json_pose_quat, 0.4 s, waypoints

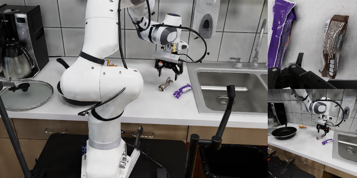R 558 -248 244, -1 0 -100, 39 92 0, 87. Camera -715 -143 950, 85 5 -52, 7 -100 1
{"arm": {"position": [0.558, -0.248, 0.244], "rotation": [0.006, -0.197, -0.980, 0.000], "gripper": 0.087}}

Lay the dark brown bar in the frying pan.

{"arm": {"position": [0.563, -0.246, 0.233], "rotation": [0.002, -0.235, -0.972, -0.001], "gripper": 0.077}}
